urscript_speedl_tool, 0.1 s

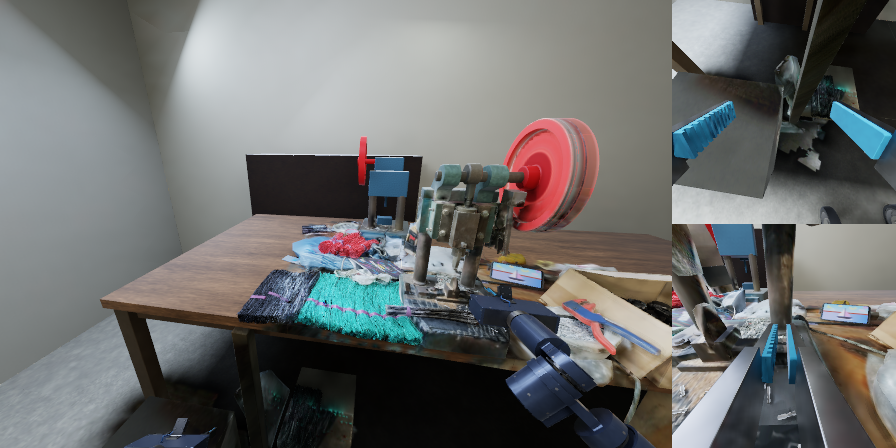R 453 399 585, 19 17 97, 98 1 -19, 9. L -396 773 437, 3 69 72, 100 -3 -2, 92. Base. Camera 463, 0 31 95, 100 -1 0

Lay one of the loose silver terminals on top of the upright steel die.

speedl(in_tool([0.042, -0.051, -0.016, 0.06, 0.52, -0.01]), a=5) # right
rq_move(247) # right
speedl(in_tool([0.000, 0.000, 0.000, 0.00, 0.00, 0.00]), a=5) # left
rq_move(1) # left
set_base([0.000, 0.000, 0.00])
